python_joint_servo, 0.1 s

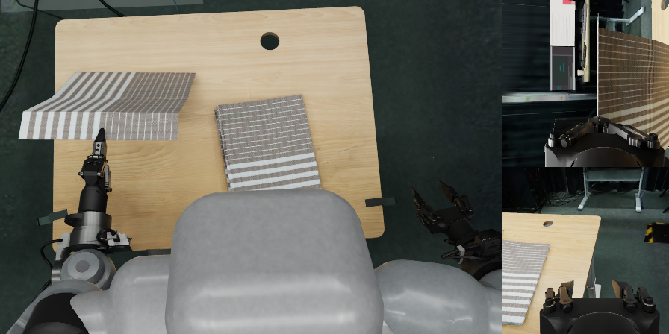R joints -11 -16 -103 115 64 37 10, 231 -405 206, 75 20 -63, 20 -98 -7, 61. L joints 112 -46 -22 -130 62 30 -11, 353 247 341, 98 -7 -21, -21 1 -98, 2. Camera 38 -21 1502, 20 -1 -98, -5 -100 0
right.servo_j([-0.189, -0.272, -1.798, 2.012, 1.120, 0.649, 0.173])
right.gripper.move(0.061)
left.servo_j([1.963, -0.806, -0.388, -2.275, 1.079, 0.529, -0.193])
left.gripper.move(0.002)

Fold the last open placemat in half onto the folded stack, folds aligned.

right.gripper.move(0.060)
left.servo_j([1.965, -0.773, -0.559, -2.365, 1.023, 0.444, -0.080])
left.gripper.move(0.000)
